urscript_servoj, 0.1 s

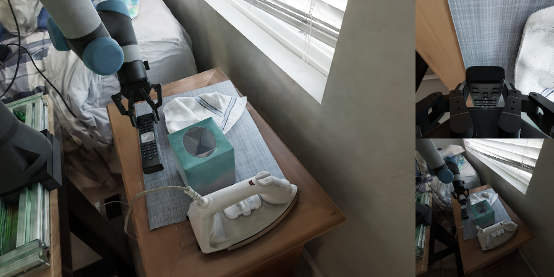R joints -165 -61 144 -158 -121 -61, 283 86 61, -9 -55 -83, 99 -17 1, 47. Camera 289 -492 554, 18 65 -74, 91 -39 -12
servoj([-2.8772, -1.0565, 2.5075, -2.7519, -2.1077, -1.0590])
rq_move(115)

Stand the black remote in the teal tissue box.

servoj([-3.0468, -1.2287, 2.5228, -2.7578, -1.9335, -0.9441])
rq_move(236)
